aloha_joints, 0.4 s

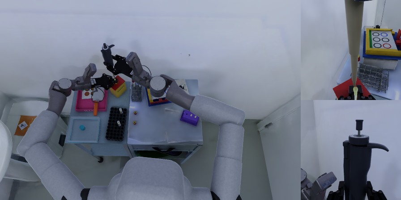R joints 90 15 -103 -74 90 -12 -1, 580 195 323, 50 86 -1, 86 -50 0, 38. L joints -72 48 92 -54 -70 -11 -59, 583 193 128, 32 -89 -34, -94 -34 0, 5. Camera 30 -1 1134, 40 1 -92, 2 -100 0
[-1.257, 0.841, 1.601, -0.941, -1.222, -0.191, -1.032, 0.07, 1.574, 0.253, -1.795, -1.296, 1.571, -0.211, -0.023, 0.54]

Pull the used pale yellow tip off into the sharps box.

[-1.257, 0.841, 1.601, -0.941, -1.222, -0.191, -1.032, 0.00, 1.584, 0.259, -1.769, -1.304, 1.579, -0.183, -0.024, 0.00]
